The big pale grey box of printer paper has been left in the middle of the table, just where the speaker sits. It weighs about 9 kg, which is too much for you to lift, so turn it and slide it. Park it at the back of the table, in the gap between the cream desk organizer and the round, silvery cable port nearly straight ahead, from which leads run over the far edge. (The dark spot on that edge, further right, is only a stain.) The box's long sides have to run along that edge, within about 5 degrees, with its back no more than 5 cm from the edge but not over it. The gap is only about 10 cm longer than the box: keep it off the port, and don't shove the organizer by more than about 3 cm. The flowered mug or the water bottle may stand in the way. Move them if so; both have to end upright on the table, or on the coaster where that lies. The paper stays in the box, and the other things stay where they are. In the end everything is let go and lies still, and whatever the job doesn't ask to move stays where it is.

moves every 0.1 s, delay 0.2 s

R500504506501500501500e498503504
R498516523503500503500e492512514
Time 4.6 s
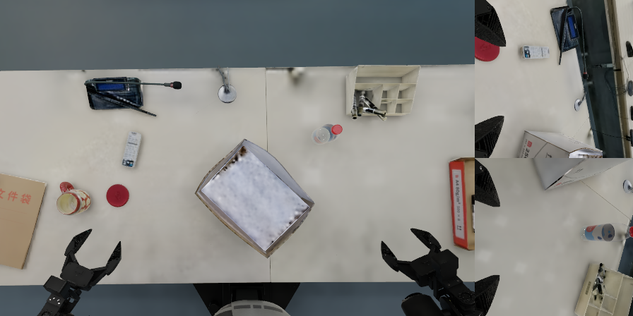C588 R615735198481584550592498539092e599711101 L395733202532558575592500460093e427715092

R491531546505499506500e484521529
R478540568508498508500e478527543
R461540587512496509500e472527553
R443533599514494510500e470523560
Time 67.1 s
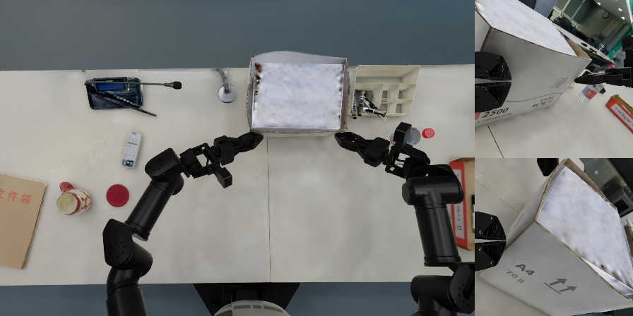C588 R580758276430557543570543557000e616684172 L518756275589534532497573432000e425699189

R498489513504501500500 L498497506
R498489514503501500500 L498497506
R498489513503500500500 L498497506
R498489512504500500500 L497497505
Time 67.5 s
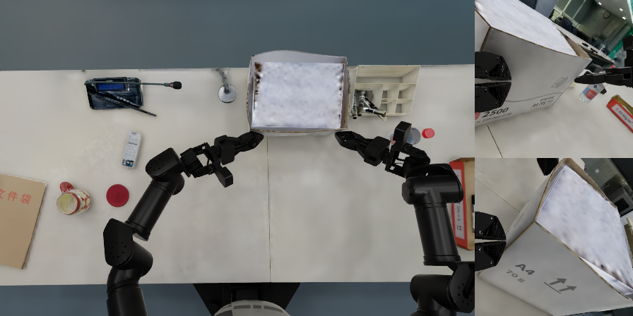C588 R580758277431557544571542557000e615684172 L518756276588534533497573432000e425699189

R497489511504501500500 L497497505
R497489511504501501500 L497497505
R497489511503501501500 L497497505
R497489510503501501500 L497497505
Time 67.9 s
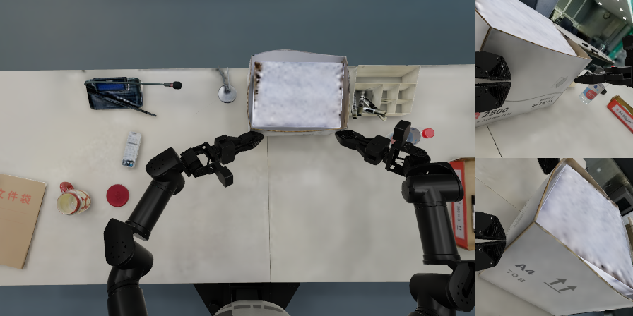C588 R580758278431558543571541557000e615684173 L518756276588534533497573432000e425699189

R497489510504501501500 L497497505
R497489511504501501500 L497497504
R497489510503500501500 L497497504
R497489510503500501500 L497497505
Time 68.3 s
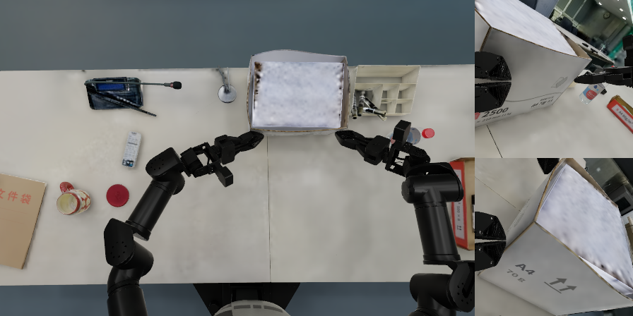C588 R580758278431558544571541557000e615684173 L518756276588534533497573432000e426699189

R497489511503501501500 L497497505
R497489511504501501500 L497497504
R497489510504501501500 L497497505
R497489510504501501500 L497497505
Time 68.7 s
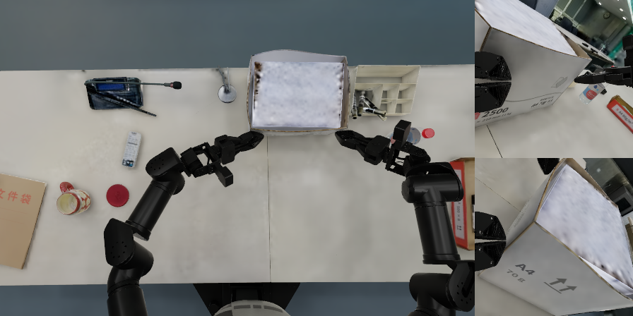C588 R580758278431558543571542557000e615684173 L518756276588534533497573432000e426699189

R497489510503501501500 L497497504
R497489510503501501500 L497497504
R497489510503500501500 L497497505
R497493506502500501500 L497498503
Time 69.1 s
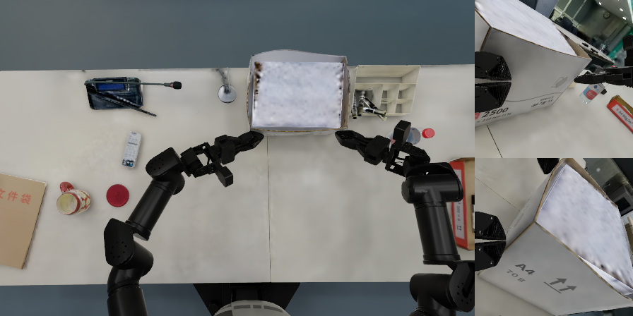C588 R580758278431558544571541557000e615684173 L518756276588534533497573432000e425699189

R498498502501500500500 L498499502
R498501499500500500500 L498500501500499501500
R498499494 L498499496
R499498490 L499498491
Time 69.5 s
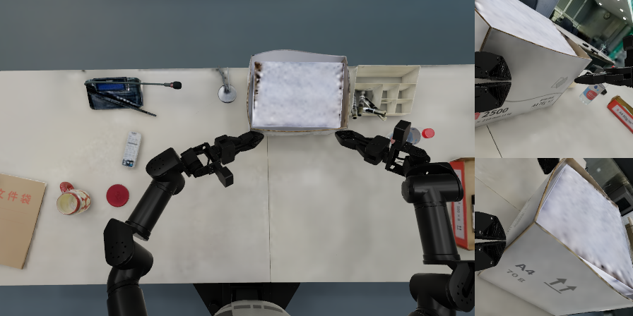C588 R580758278431558544571541557000e615684173 L518756276588534533497573432000e425699189

R502498492 L500499490
R501498493500500500514 L502501487500501500514
R501497492500500500508 L501501487500501500508
R502497492500500500506 L501502486500501500506
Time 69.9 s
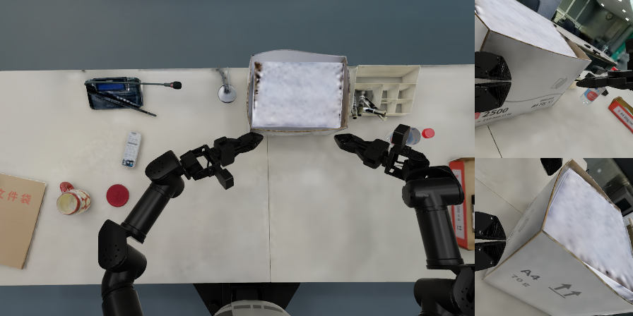C588 R579758274431558543571541557001e618683170 L517755275587534535498573432001e420699187

R502497493500501500525 L501502488499501500526
R501497494500501500525 L502502487499502500525
R501498494500500501519 L502501488500501500519
R501498495500500501507 L501502489500501500507
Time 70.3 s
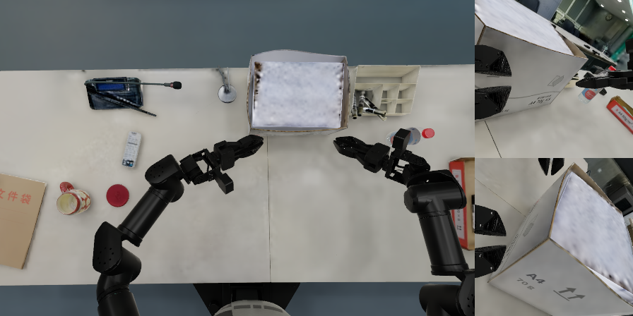C588 R579758271431558543571541557018e620682166 L517754271588534535498573432018e417699185

R501498497 L501503491
R501497498501500500534 L501503492499501501535
R501497497501500500534 L502502491499501501535
R501497497500501500526 L502502490499501500526
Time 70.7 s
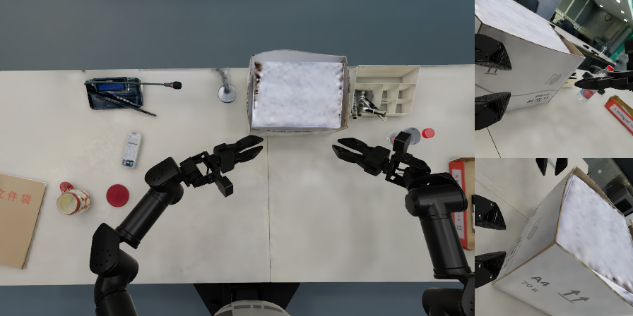C588 R579758269431558543570542557038e622682164 L517754269587534535498574432038e415699184

R501497498500501500510 L501502491500501500510
R501497498 L501503491
R501498498 L501503492
R501498498 L501503492
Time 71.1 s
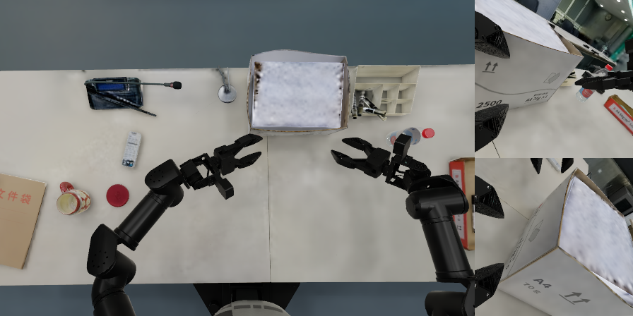C588 R579757267431558543571542557064e623681163 L517753268587534535498574433064e413699183

R501498499 L501503493
R501494498501500500527 L502500491499501500528
R501490496501500500527 L502496488499501500528
R501492498501500501521 L501498490499501500521
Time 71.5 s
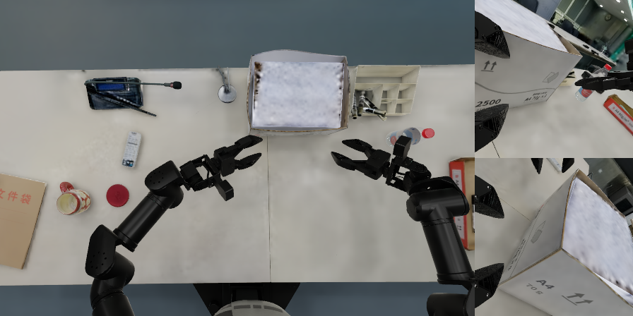C588 R579757266431558543571542557067e624681162 L517753267587534535498574432067e412699183

R501497500500500501508 L501501494500501500509
L501503495
L501503495
R499498501 L501503495
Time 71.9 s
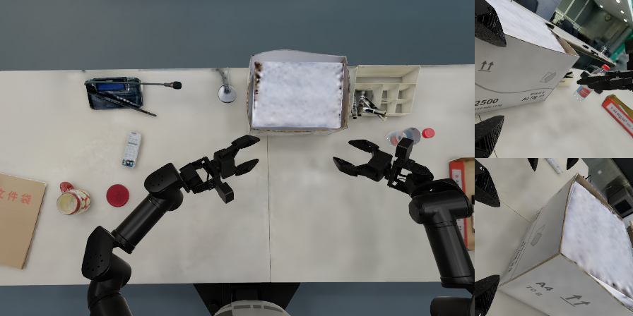C588 R580755265431558543571542557092e625680160 L517752265588533535499574432092e410699182

R500498501 L501503496
R500498501 L501502497
L501501497
L500501498
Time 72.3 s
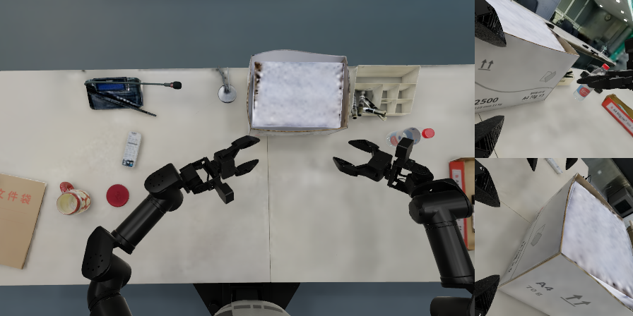C588 R580755265431558543570542557092e625680160 L518752265588534534498574432092e410699181

hold
hold
hold
hold
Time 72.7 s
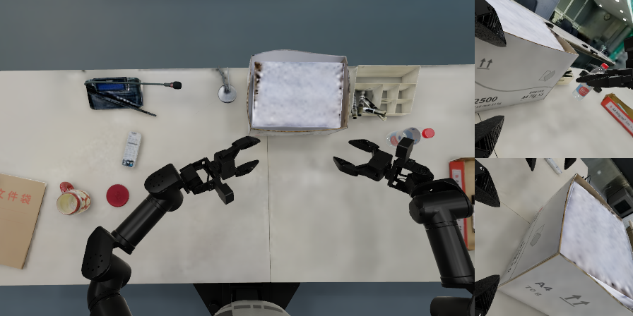C588 R580755265431558543570542557092e625680160 L518752264588534534498574432092e410699181

hold
hold
hold
hold
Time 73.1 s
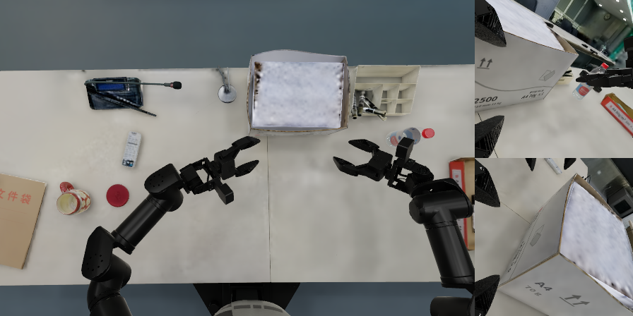C588 R580755265431558543570542557092e625680160 L518752264588534534498574432092e410699181

hold
hold
hold
hold
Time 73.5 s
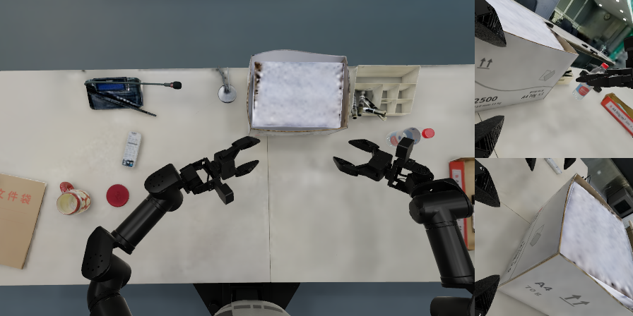C588 R580755265431558543570542557092e625680160 L518752264588534534498574432092e410699181

hold
hold
hold
hold
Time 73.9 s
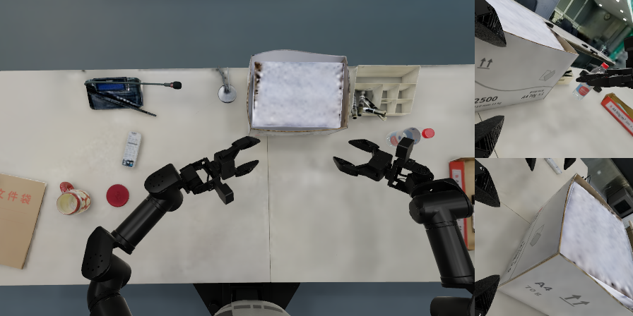C588 R580755265431558543570542557092e625680160 L518752264588534534498574432092e410699181

done
